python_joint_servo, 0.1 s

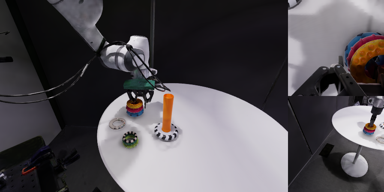R joints -17 34 20 -107 -16 138 -27, 638 15 49, -1 0 -100, -63 78 0, 46. Camera 252 -417 428, 60 64 -48, 72 -69 -2
arm.servo_j([-0.303, 0.589, 0.349, -1.861, -0.277, 2.409, -0.464])
arm.gripper.move(0.046)

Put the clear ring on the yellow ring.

arm.servo_j([-0.321, 0.534, 0.374, -1.860, -0.257, 2.352, -0.477])
